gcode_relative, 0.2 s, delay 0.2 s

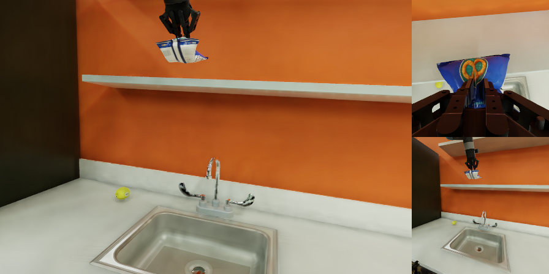R 570 -162 736, 47 -3 -88, -8 -100 -1, 15. Camera -137 -476 552, 94 30 -16, 31 -95 6

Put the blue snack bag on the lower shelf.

G91 G1 X44.0 Y8.9 Z-3.5 A0.0 B0.0 C0.0 S15.3
